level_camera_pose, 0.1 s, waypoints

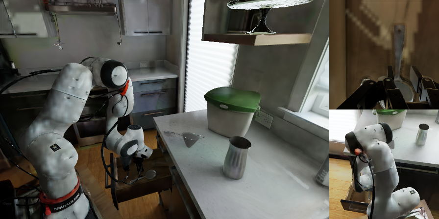R -163 802 729, 0 100 -1, -39 1 92, 31. Camera 546, 0 44 90, 100 1 0
R459701432500600499461501592031

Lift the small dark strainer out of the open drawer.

R459704432500600499460501592031
